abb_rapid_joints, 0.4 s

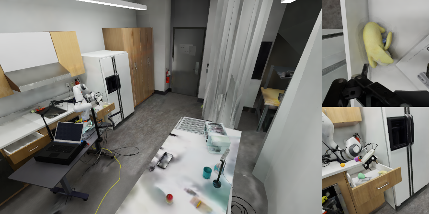R joints 51 31 -36 -128 -3 178 -50, 135 -631 178, -13 -47 -88, 21 85 -48, 87. Camera -1600 1720 1543, 19 -86 -48, -98 -21 0
MoveAbsJ [50.8,31.1,-35.9,-128.1,-2.8,177.7,-49.9], vmax, fine, tool0;
g_MoveTo 87.2;

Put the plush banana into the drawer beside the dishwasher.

MoveAbsJ [51.2,39.9,-36.7,-124.4,-1.5,185.8,-47.3], vmax, fine, tool0;
g_MoveTo 87.5;
